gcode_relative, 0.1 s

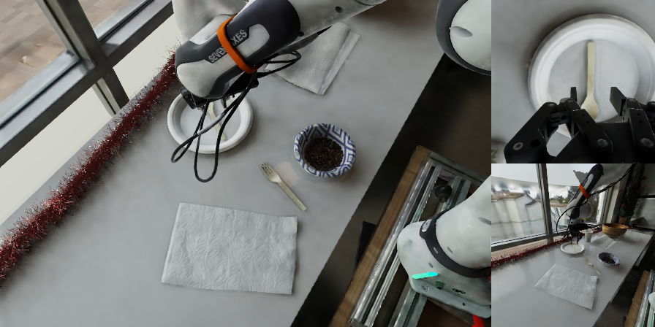R 598 -22 64, -1 0 -100, 55 84 0, 50. Camera 260 346 735, 25 -37 -90, -84 -55 0

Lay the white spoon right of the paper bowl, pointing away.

G91 G1 X0.2 Y0.1 Z-8.3 A-0.3 B0.1 C0.4 S38.2
